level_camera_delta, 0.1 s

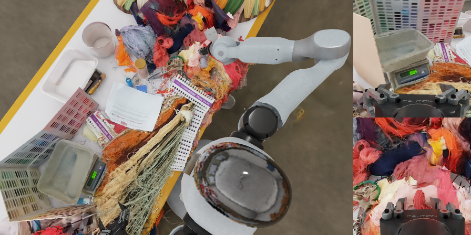R 144 1096 621, -14 85 51, 87 -13 47, 51. L -288 1062 -154, -55 58 60, 73 -2 68, 101. Camera 1265, 0 97 23, 100 0 0

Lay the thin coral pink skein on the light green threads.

R500500501500500500499
